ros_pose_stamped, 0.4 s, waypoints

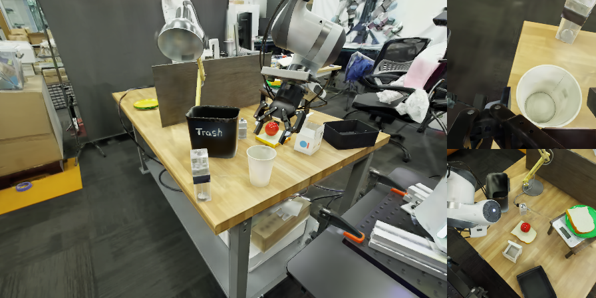R 416 133 152, -9 66 -74, 99 14 0, 83. Camera 24 571 445, 71 -51 -49, -59 -81 -2
pose: {position: {x: 0.4159, y: 0.1327, z: 0.1522}, orientation: {x: -0.611, y: -0.706, z: -0.235, w: 0.270}}
gripper: {position: 0.0833}

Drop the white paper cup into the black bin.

pose: {position: {x: 0.4294, y: 0.0947, z: 0.1005}, orientation: {x: -0.611, y: -0.706, z: -0.238, w: 0.269}}
gripper: {position: 0.0882}
